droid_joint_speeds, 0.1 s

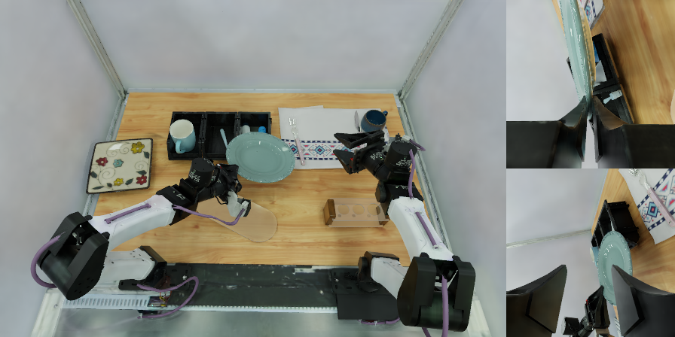R joints -5 60 33 9 -28 81, 338 -225 222, 87 39 -29, -26 -13 -96, 55. L joints -38 69 31 9 12 93, 293 77 144, 54 -68 -50, -37 34 -86, 7. Camera -172 10 947, 51 2 -86, 2 -100 -1

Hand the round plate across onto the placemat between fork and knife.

[0.27, -0.07, -0.05, 0.01, 0.12, 0.05, 0.35, 0.22, 0.19, 0.16, -0.06, 0.21, 0.04, 1.00]
